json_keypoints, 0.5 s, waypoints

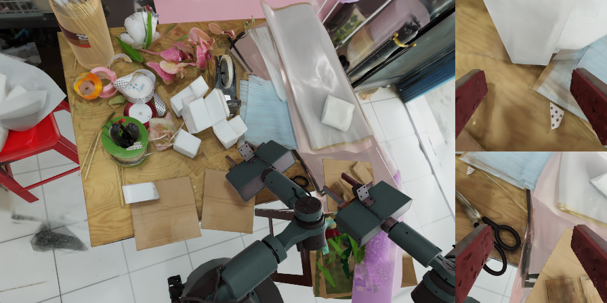R 405 -228 112, 75 16 -64, 32 -94 14, 53. L 552 -17 41, 63 10 -77, 40 -89 22, 56. Camera 407 221 721, 21 -28 -94, -24 -94 23
{"right": {"points": [315.5, -246.8, 188.7, 393.8, -193.6, 106.4, 417.1, -262.0, 116.7]}, "left": {"points": [476.2, -29.2, 133.7, 567.4, -51.3, 49.7, 536.7, 16.6, 33.2]}}

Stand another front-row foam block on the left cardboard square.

{"right": {"points": [314.4, -248.5, 186.2, 392.6, -195.9, 103.3, 415.7, -264.6, 113.9]}, "left": {"points": [481.4, -24.6, 127.8, 570.6, -49.9, 42.8, 543.2, 18.0, 27.0]}}
